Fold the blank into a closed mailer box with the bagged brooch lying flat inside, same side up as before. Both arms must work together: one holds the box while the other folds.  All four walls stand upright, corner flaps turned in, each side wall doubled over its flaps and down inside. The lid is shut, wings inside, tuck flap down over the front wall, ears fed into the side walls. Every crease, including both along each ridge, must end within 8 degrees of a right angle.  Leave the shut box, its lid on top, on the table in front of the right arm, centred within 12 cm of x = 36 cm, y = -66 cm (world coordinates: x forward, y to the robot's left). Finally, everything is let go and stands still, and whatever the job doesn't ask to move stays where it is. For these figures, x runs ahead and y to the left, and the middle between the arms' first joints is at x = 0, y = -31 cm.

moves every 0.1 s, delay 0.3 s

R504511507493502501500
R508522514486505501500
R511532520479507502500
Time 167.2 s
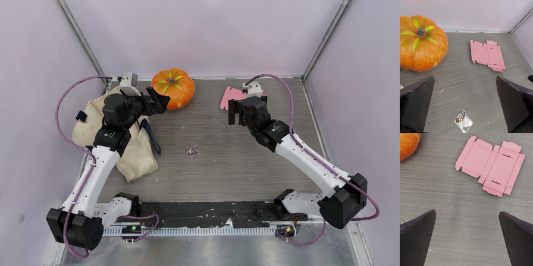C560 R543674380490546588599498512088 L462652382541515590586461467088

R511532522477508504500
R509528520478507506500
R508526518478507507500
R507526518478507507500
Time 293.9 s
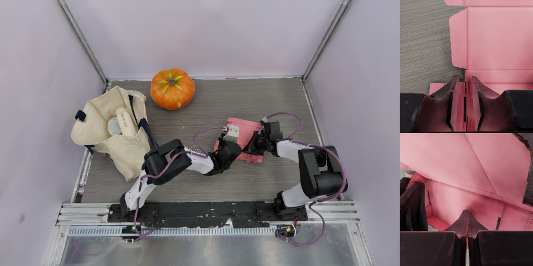C560 R551733365457578545582554484000 L533727377521533592597501477019

R508510493495501495500
R508511492495501495500
R508511493495501495500
R508511492495501495500
R508511492495501495500
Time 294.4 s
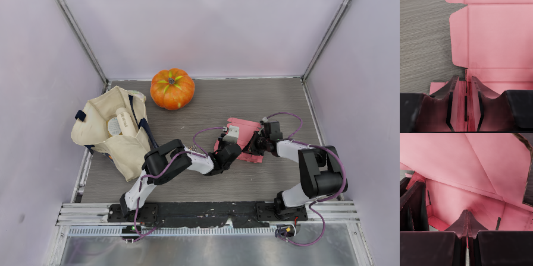C560 R551733365457578545582554484000 L533728377521534592597502477019

R508511492495501495500
R508511493496501495500 L500497498492500501500
R508510494496501495500 L500494495484500503500
R508510495496502494500 L501493495477500505500
R508511496497502494500 L507484497475501503500
R509510497497502494500 L502485498472500504500
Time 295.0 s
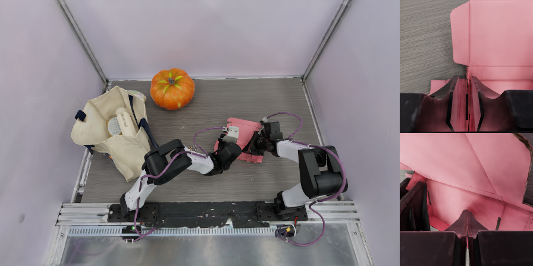C560 R551733365457578545582554484000 L532730376520537591597503477019

R509510497498502493500 L497487500471500504500
R509510498498503493500 L496489499471500504500
R509510499498503493500 L496494496470500505500
R509510500499503492500 L495502493469500507500
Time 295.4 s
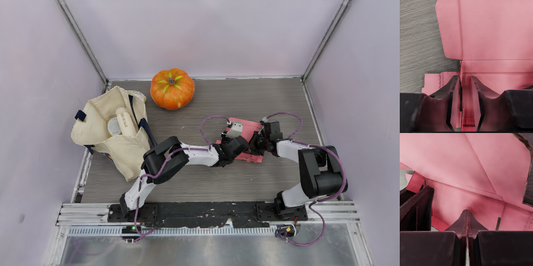C560 R551733365457578545582554484000 L534730375517557580597504476019

R510510500499504492500 L493510491467501509500
R510510501499504492500 L490512489466501510500
R510510502500504492500 L487510488466501510500
R510510503500504492500 L487509488472501509500
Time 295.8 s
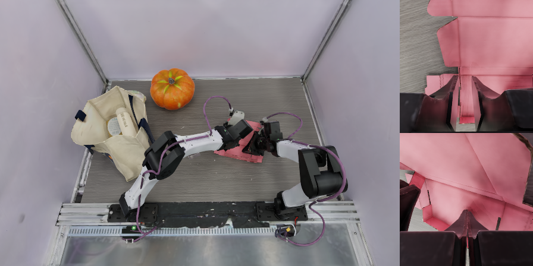C560 R551733365457578545582554484000 L536725377515575565597500477019

R510510504500505491500 L486508489477501507500
R511510505501505491500 L487507489484501506500
R511510505501505491500 L489507491488501505500
R511510505501505491500 L491507494491501504500
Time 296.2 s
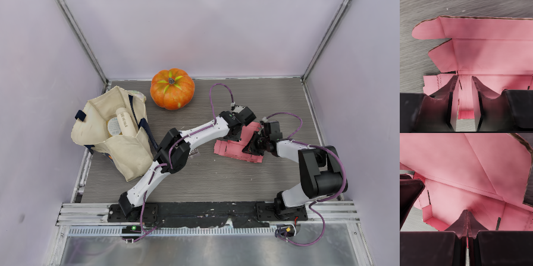C560 R551733365458578545583554484000 L537727378510590543597500478019

R511510505501505491500 L492507497493501503500
R511510505501505492500 L493507498494501502500
R511510505500505492500 L494504500495501501500
R511510505500505492500 L497497502
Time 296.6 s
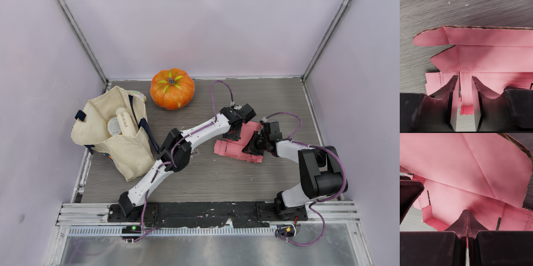C560 R551733365458579546583553484000 L536728377508592537597501477019

R511510505500505492500 L498493504
R511510505500505492500 L499493504
R511510505500505492500 L499493505
R511510505500505492500 L499493505
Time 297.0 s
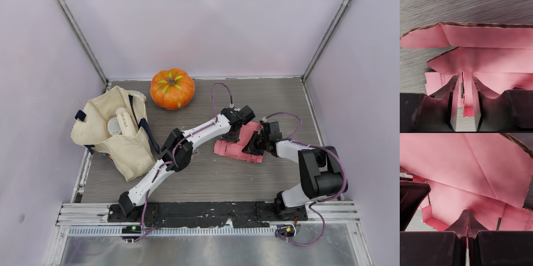C560 R551733365459579546583553484000 L534731376506594534597502477019

R511510505500505492500 L500493504
R511510505500505492500 L501496501
R511510505500505492500 L501499498
R511510505500505492500 L501501498
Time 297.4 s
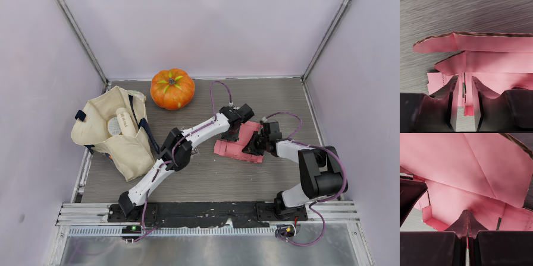C560 R551733365459579546583553484000 L534730378507594533597501478019

R511510505500505492500 L501501498
R511510505500505492500 L501501498
R511510505500505492500 L501501499
R511510505500505492500
